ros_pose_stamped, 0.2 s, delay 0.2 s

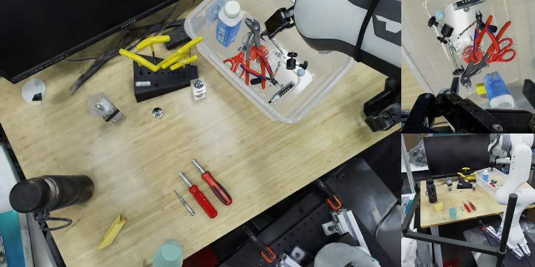R 581 -206 215, 17 2 -99, 22 97 6, 88. Camera 433 150 746, 12 -10 -99, -59 -81 0
pose: {position: {x: 0.5808, y: -0.2060, z: 0.2153}, orientation: {x: 0.114, y: 0.990, z: 0.022, w: 0.084}}
gripper: {position: 0.0880}

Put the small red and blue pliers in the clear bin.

pose: {position: {x: 0.5717, y: -0.2068, z: 0.2173}, orientation: {x: 0.120, y: 0.990, z: 0.016, w: 0.065}}
